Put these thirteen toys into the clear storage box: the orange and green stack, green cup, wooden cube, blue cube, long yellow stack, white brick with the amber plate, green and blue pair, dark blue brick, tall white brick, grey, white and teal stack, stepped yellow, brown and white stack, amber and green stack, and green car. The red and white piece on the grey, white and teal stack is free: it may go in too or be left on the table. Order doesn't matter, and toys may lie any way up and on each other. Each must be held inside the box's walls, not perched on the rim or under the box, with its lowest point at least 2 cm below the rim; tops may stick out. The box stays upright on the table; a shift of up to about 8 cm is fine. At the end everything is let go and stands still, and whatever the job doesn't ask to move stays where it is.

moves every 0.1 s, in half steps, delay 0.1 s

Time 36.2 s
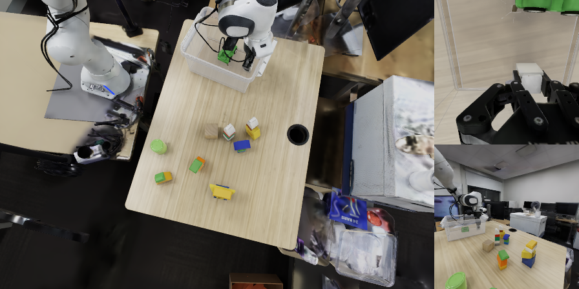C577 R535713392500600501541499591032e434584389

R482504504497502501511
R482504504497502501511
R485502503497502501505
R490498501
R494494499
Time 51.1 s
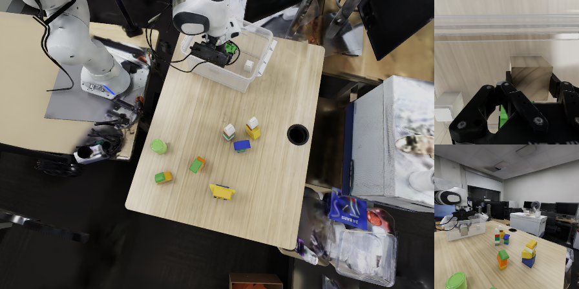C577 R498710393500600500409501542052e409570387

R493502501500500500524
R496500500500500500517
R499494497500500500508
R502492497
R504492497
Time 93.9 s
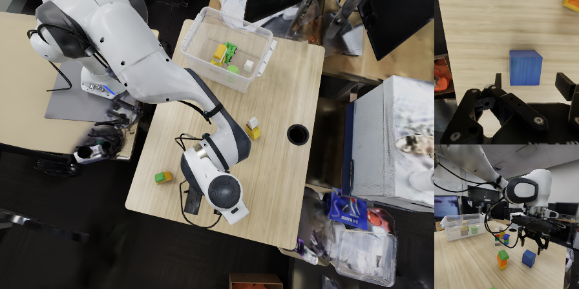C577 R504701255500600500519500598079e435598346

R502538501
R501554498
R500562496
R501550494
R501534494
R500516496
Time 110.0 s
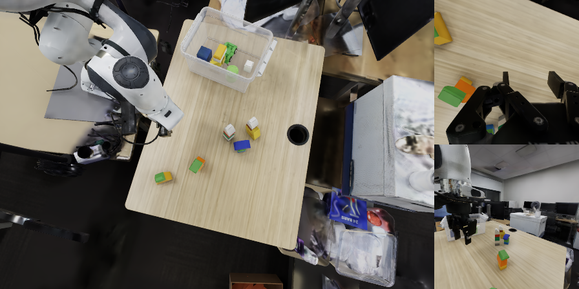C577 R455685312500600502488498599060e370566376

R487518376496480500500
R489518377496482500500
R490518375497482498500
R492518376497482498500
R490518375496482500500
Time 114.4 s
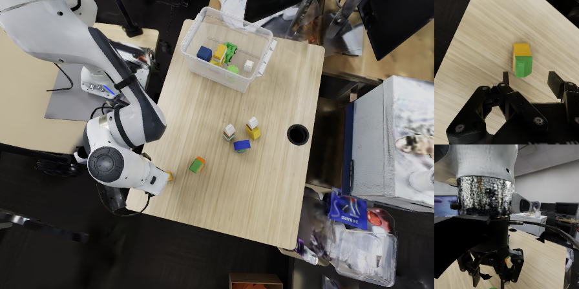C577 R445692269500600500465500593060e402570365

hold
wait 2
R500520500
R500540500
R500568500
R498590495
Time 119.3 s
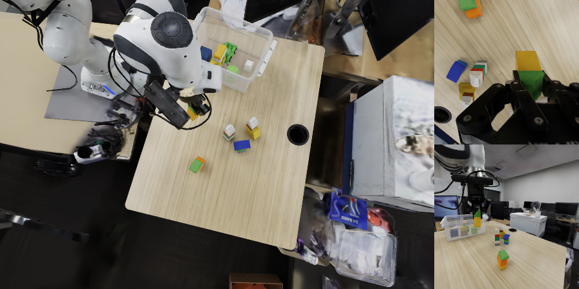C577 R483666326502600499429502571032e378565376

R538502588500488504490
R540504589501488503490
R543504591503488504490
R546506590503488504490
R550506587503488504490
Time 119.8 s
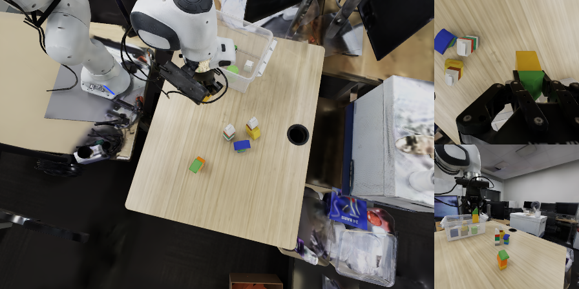C577 R490665342501600499422502562032e380565377

R555504586501488503490
R559502583501490503490
R560502584501490503490
R560502584501488503490
R560504584501488503490
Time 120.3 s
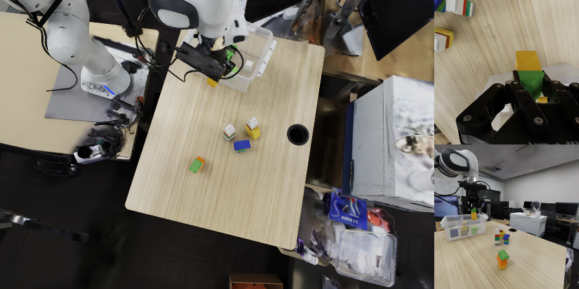C577 R499666358501600499416501554032e386565379

R560504584501488503490
R560506584501488503490
R560506582500488504490
R557518578500490504490
R555528574500490504490
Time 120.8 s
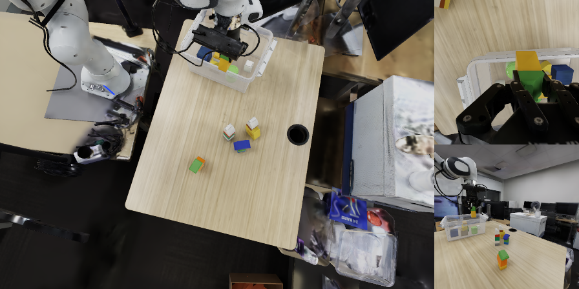C577 R509666373502600499411502545032e393566381

R544554557500492504490
R536574543
R526590524
R518590512
R509572508
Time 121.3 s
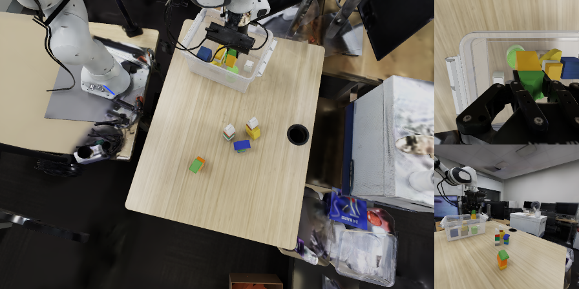C577 R515677380500600499409500541032e402568384

R502562508
R500552509
R498546508
R496536507
R496532507
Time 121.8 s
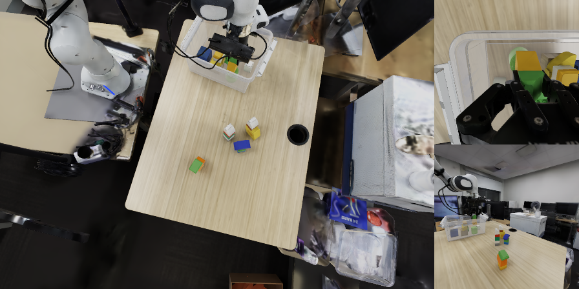C577 R515686380499600498409500542032e408569386

R496530507
R496528507
R496526507
R496526507
R496528507
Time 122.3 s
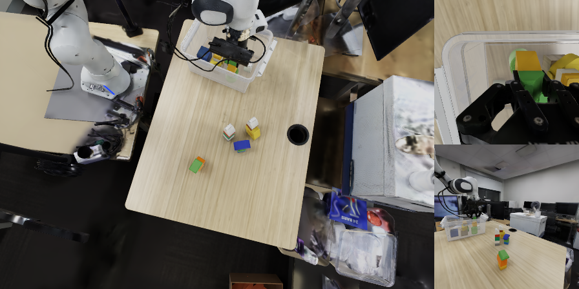C577 R515690380500600498409500542032e410570386

R496524507
R496522507
R496516507
R496512507
R496510507
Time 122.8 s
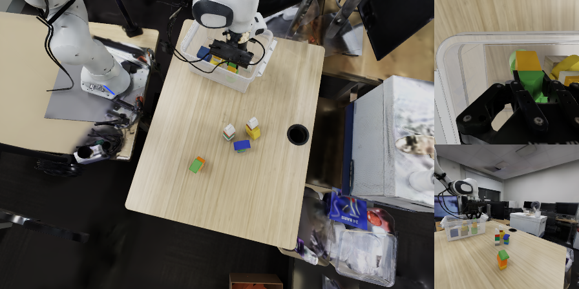C577 R516692380499600498409500542032e411570386

R496508507
R496508507
R497506505
R498504503
hold
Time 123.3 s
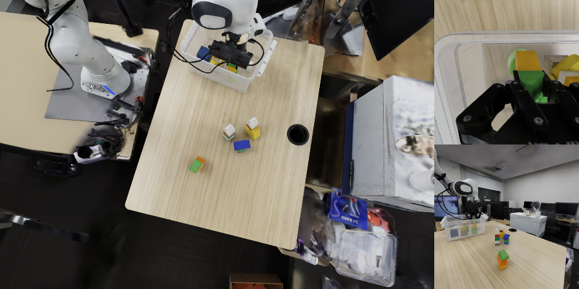C577 R515693381500600499409500542032e411570386

hold
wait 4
R498502499500500500524
R498500499500500500524
R498500499500500500524
R501498498500500500516
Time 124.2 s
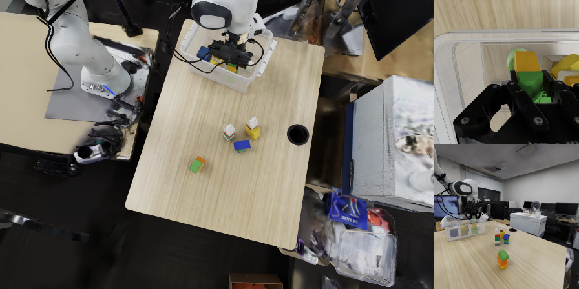C577 R514694381499600499409500542049e411570386

R504496497501500498507
R505496498
R504496500
R502496501
hold
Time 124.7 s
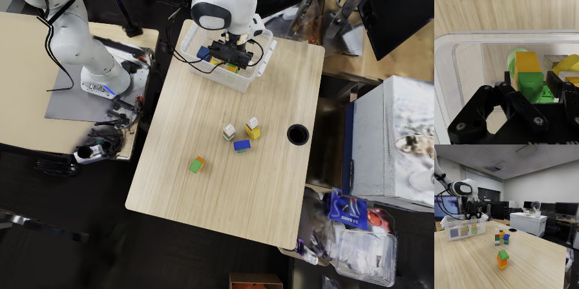C577 R515694381500600500409500542056e410570386

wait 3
R502478501
R502458501
R499422497
R494394494
R491396467498506503500
R487410438498510503500
R485444409495514504500
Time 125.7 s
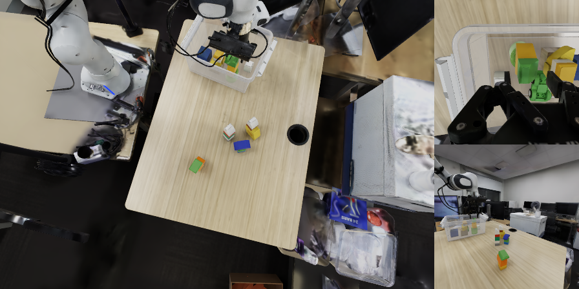C577 R516679380502600502410501543056e405568384

R483472392494516506500
R485490388493516505500
R485500388493516505500
R486502389494516506500
R490504391494516506500
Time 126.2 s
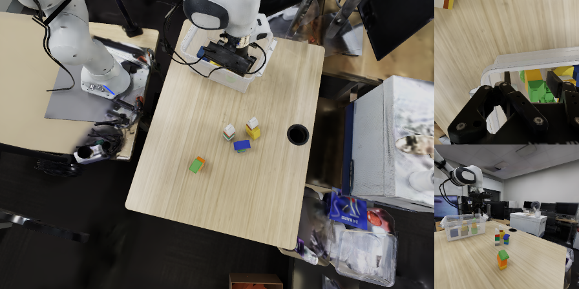C577 R514675362503600502415501553056e403568381

R493510390494516506500
R494516391494516506500
R498520393494516506500
R500522394496516507500
R502522394497518505500
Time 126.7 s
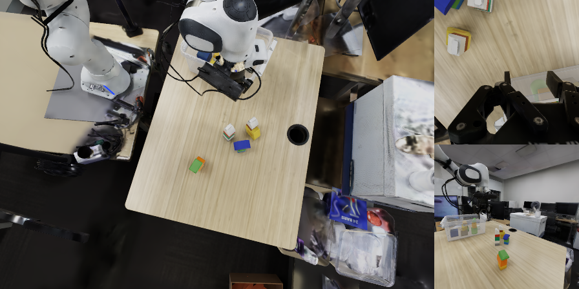C577 R512677343502600501421501561056e405568379

R504522395498518503500
R505520397498518503500
R505520404498516503500
R507518414498514503500
R509518427498510503500
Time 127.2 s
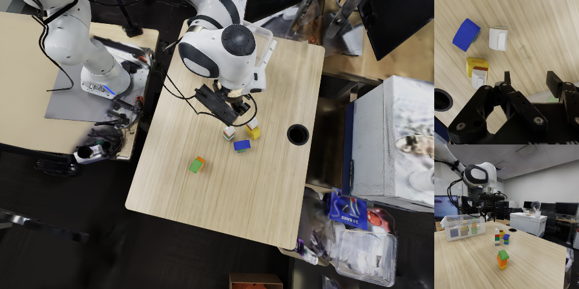C577 R510680326501600500428501569056e410570377

R508514445498508503500
R508514454499506502500
R506512460499506502500
R505510462499506502500
R507510463499506502500
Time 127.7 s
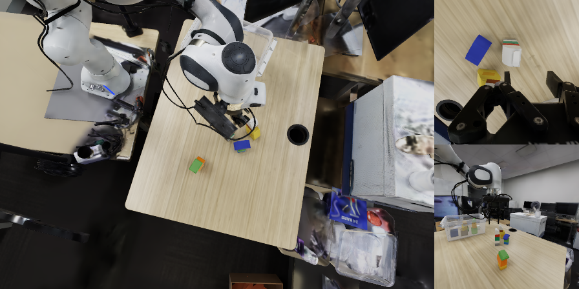C577 R511681319501600500431501572056e413572375

R506510464
R507508472
R505510471
R505510471500504504500
R504508472
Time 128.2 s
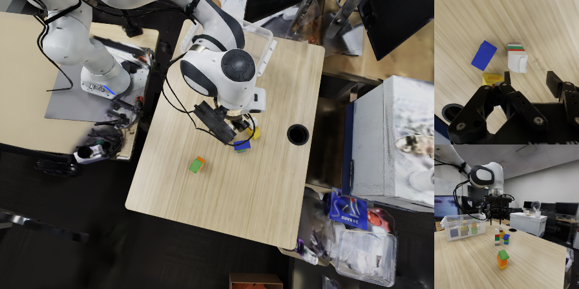C577 R511682316501600500432501574056e415573374

R504508477
R503508483
R501506489
R501506489
R500504491
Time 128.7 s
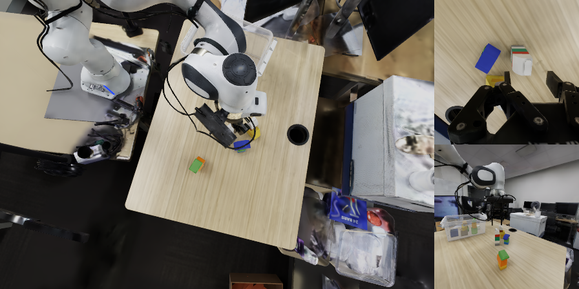C577 R511682314501600499433501574056e416573374

R501504494
hold
hold
R500500504
R500498504
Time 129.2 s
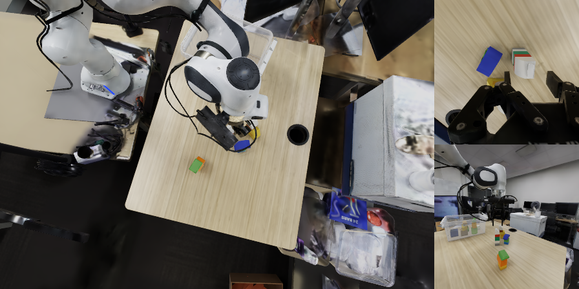C577 R511683313499600500433500575056e418574373

R498498503
R497498501
R497498501
R497498501
R496498503
R498498503
R498498503
R498498503
R496498503
R497498501
R497498501
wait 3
R496500503
R496502503
R496522503
R496540503
R500568500
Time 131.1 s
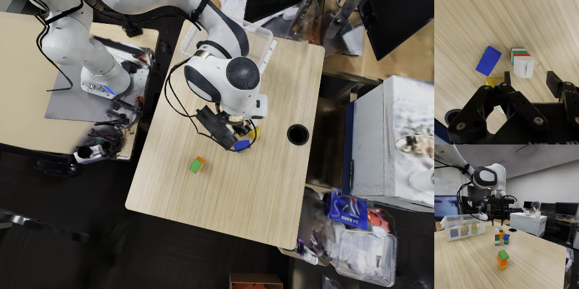C577 R510684313499600500433499575056e418574373

R505590496
R509578491
R511570488
R514558487
R516544488
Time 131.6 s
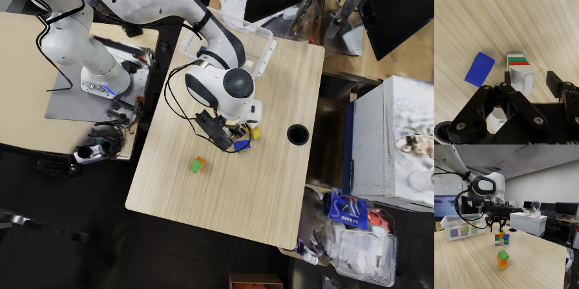C577 R509695314498600501434498575056e421576373

R516536488
R516526488
R513518489
R513514489
R513512489
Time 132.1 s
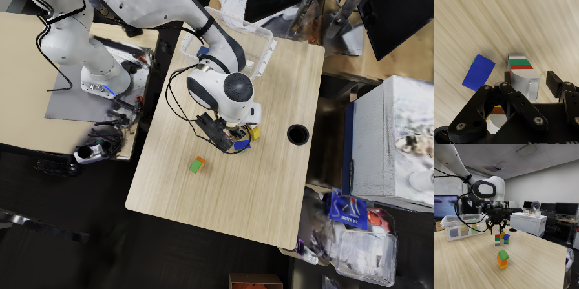C577 R509698314498600501434498575056e423577373

R513512489
R513512489
R512512491497498496460
R508510493498500499460
R506506497498500499460
R504502497500500500460
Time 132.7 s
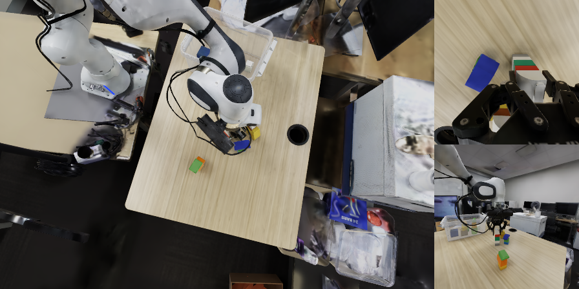C577 R511700313500600500433500575034e424578372

R503498499500500500466
R503498499500500500468
R503498499500500500468
R503498499500500500468
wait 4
R499486502
R500472504
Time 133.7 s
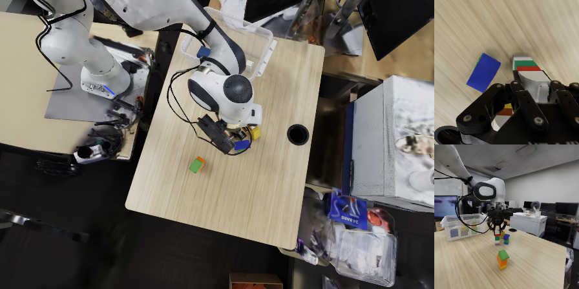C577 R511700313500600499433501575032e424578372

R502448517500508500490
R502426533502516501490
R506400567501532503490
R510382597501544503490
R511372616498552503490
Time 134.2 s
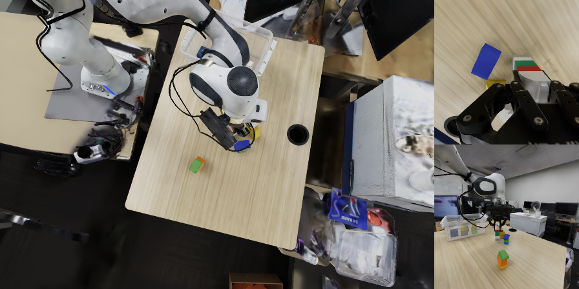C577 R516689318502600501442500582032e421576374

R508370624498556503490
R505374622497558505490
R503378617497560505490
R503384609495560504490
R504390608494560506490
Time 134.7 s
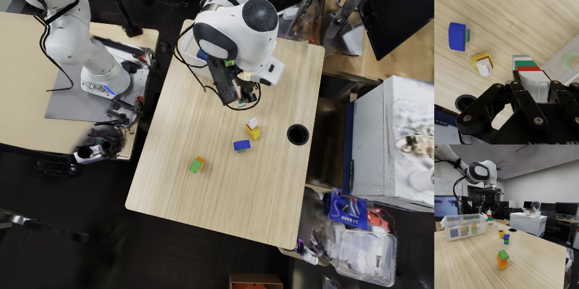C577 R522667342502600502473498596032e411571379

R504420599494556506490
R504446592494554506490
R503474584494552506490
R505492581492552507490
R504508578492552507490
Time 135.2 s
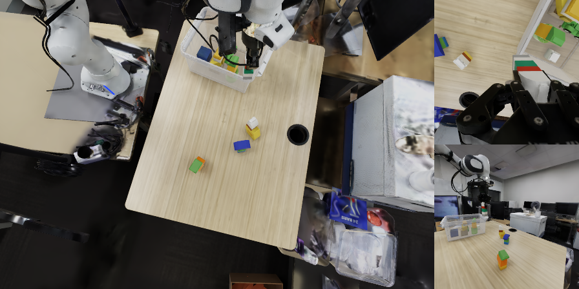C577 R526657362502600503505497600032e408569382

R507518577492550507490
R508538568493546505490
R511552561493542505490
R512570548492536502490
R508584539492532502490
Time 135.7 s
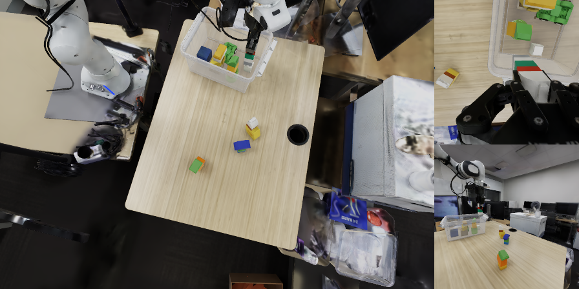C577 R529662377500600503531497595032e411571385

R501596526493524501490
R496602516495518502490
R492596507495512502490
R489590503497508501490
R487580502497506501490
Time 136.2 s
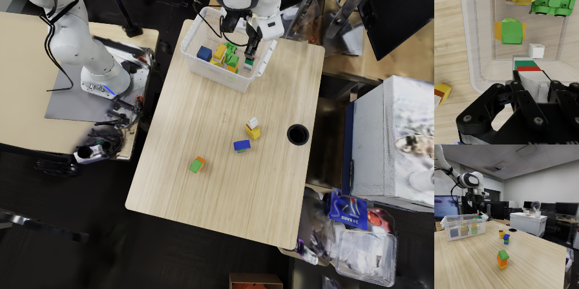C577 R531679380500600500539500592032e418573387

R487572502
R486566504
R488558505
R488550505
R487534502
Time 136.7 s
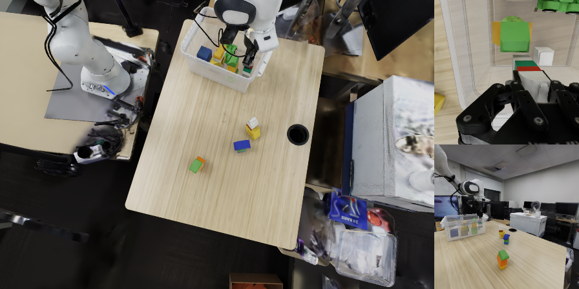C577 R531691380499600500540501592032e422576388

R487528502
R487522502
R487522502
R486522504
R486522504
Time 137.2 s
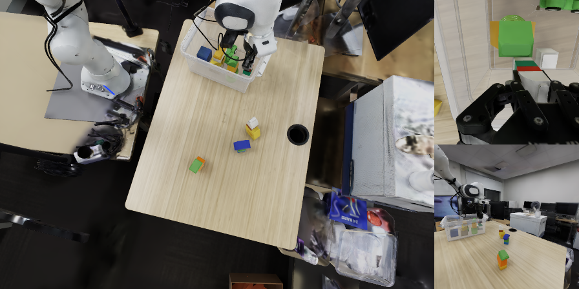C577 R531695380499600500541501591032e424577389

R487524502
R486520501
R486516501
R486512501
R487508502
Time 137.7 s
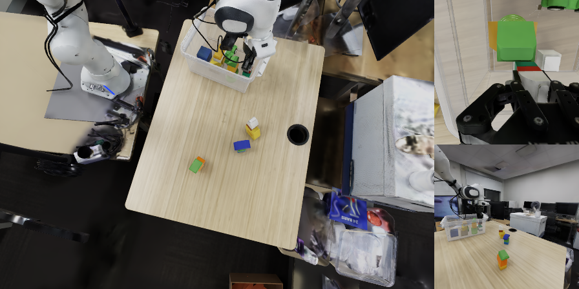C577 R531698380499600499541501591032e425578389

R487504502
R487504502
R486504501
R486504501
R487502502
R489500503
R490498501
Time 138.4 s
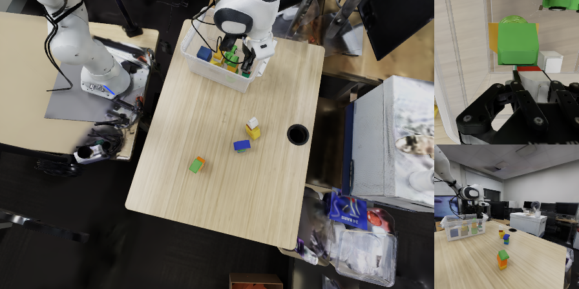C577 R531699380500600499541501591032e425578389

R490498501
R492498502
R494498503
R496498503
hold
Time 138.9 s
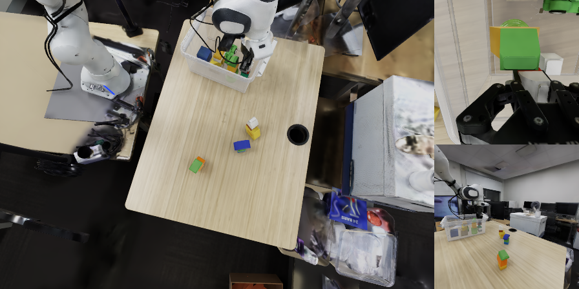C577 R529699381499600500541500591032e425577389

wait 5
R504498497
R502498497
R502498497
R502498497
R502498497
R502498497
R502500497498500499519
R502500497498500499519
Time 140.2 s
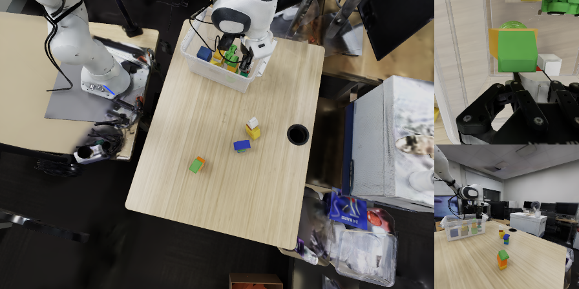C577 R529699381500600500541500591032e424577389

R502500497498500499519
R501500498500500500512
hold
hold
hold
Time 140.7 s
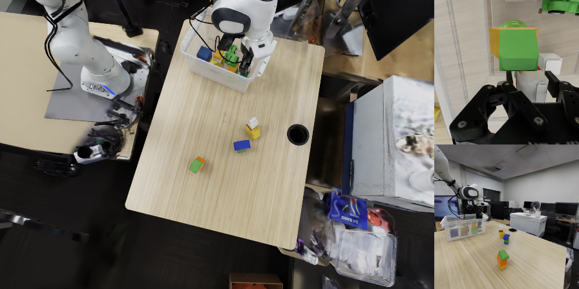C577 R530699381500600500542500591051e423577389

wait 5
R500482500
R500462500
R501426498
R497396496
R496384486499504502500
R496386475499508502500
R495402460501510503500
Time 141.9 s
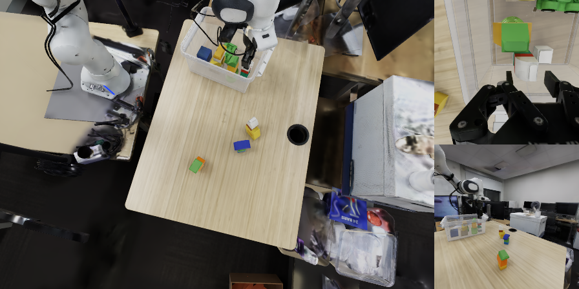C577 R531683379501600499542500591051e419574387

R496416450501512503500
R500438431500516504500
R503452417500520504500
R506474407500522504509
R506488403500522504509
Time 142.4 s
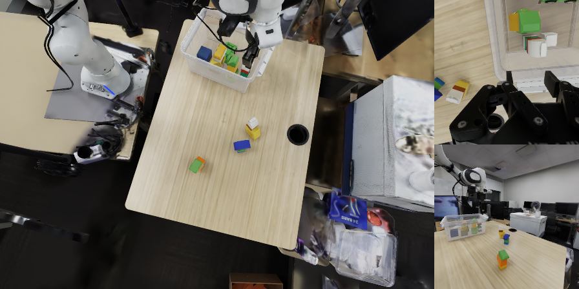C577 R531670367502600499551500586054e415572385

R509498406500522504506
R513510411502522505500
R517520413503522504500
R520534415503522504500
R522544416505522503500
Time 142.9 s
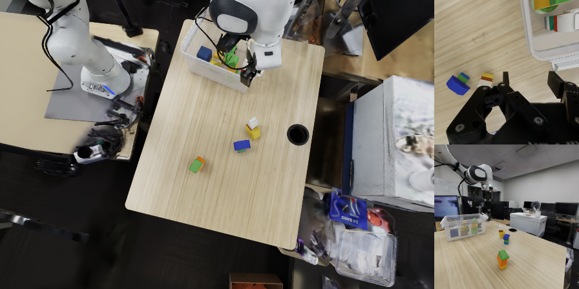C577 R530670348501600497562502578060e417573382

R524544429505520503500
R527548428504520500500
R529550427505520498500
R528546433505518498500
R526544437505516498500
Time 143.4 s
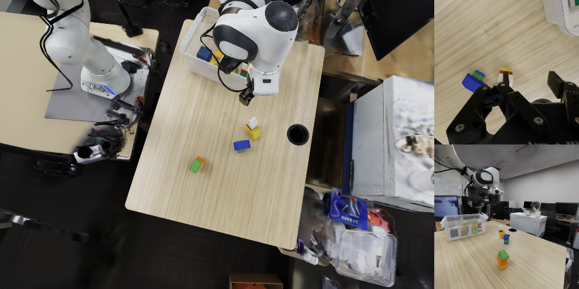C577 R531677334499600497571502570060e424577379

R527538444505514498500
R528534454504512497500
R527526469504510497500
R525524475504508497500
R523522479505508498500
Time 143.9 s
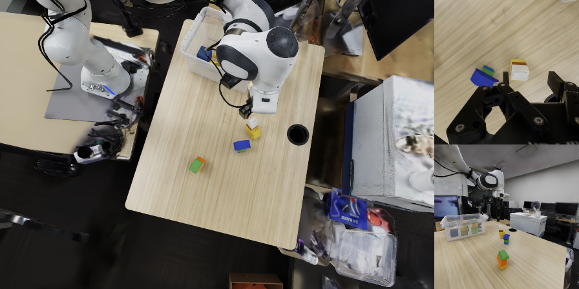C577 R532681325498600497576503565060e428580377

R522522478506508497500
R522522478506506497500
R519520479505506498500
R520520481504506497500
R520520481504506497500
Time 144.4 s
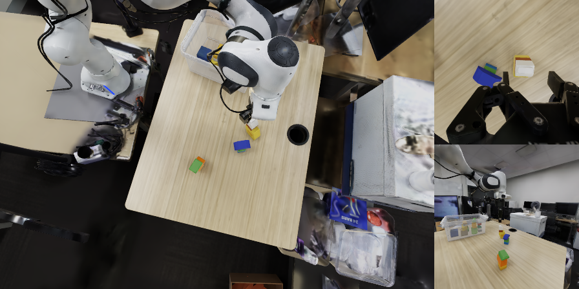C577 R532683322498600497578503563060e430582376

R519520486505504496500
R519518490506504497500
R517516494506504497500
R518512496505502498500
R517512498
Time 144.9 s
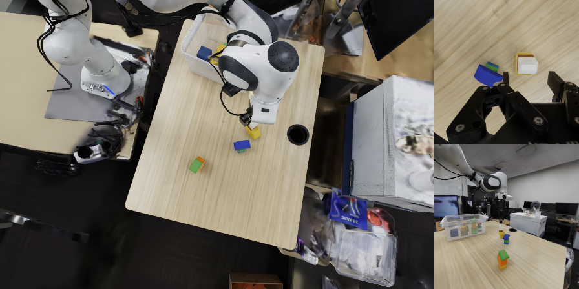C577 R532684320499600497579503562060e431583375

R517512498
R513512498
R508508498
R504504500
hold
